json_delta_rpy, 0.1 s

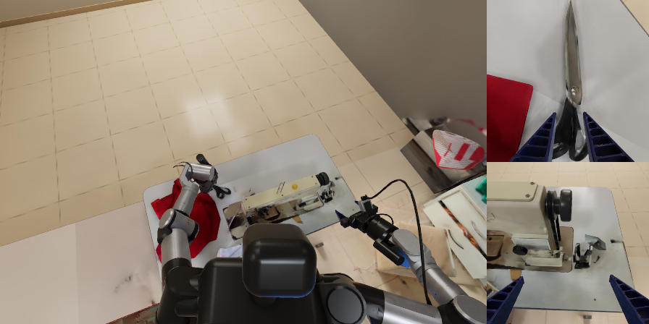R 344 -411 258, 74 33 -58, 41 -91 0, 103. L 522 208 67, 19 -8 -98, 85 -49 21, 34. Camera 1 51 1290, 48 -1 -88, 0 -100 1

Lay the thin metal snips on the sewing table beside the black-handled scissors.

{"left": {"grip": 0.35}}
